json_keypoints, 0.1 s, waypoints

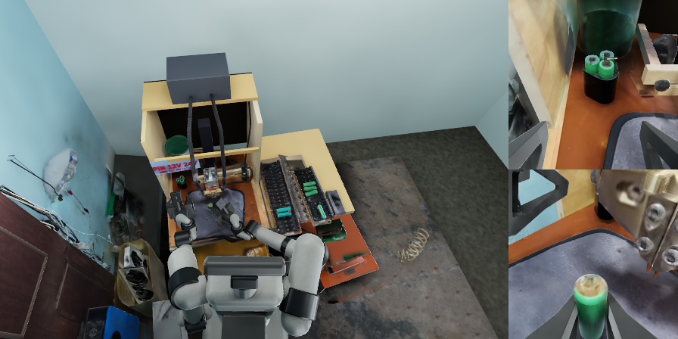R 427 165 57, 55 78 -29, 82 -57 2, 18. L 453 308 91, 92 23 -33, 25 -97 0, 65. Camera -193 -10 1291, 56 -1 -83, 1 -100 2
{"right": {"points": [360.8, 71.4, 92.2, 411.5, 175.9, 56.5, 442.5, 154.2, 57.2]}, "left": {"points": [343.5, 279.7, 130.5, 463.9, 266.6, 91.2, 442.8, 349.0, 91.2]}}

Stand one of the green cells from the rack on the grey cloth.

{"right": {"points": [364.5, 82.6, 83.7, 421.9, 182.9, 49.7, 438.3, 171.5, 49.9]}, "left": {"points": [343.3, 280.0, 130.3, 463.9, 265.8, 91.1, 443.0, 349.7, 92.1]}}
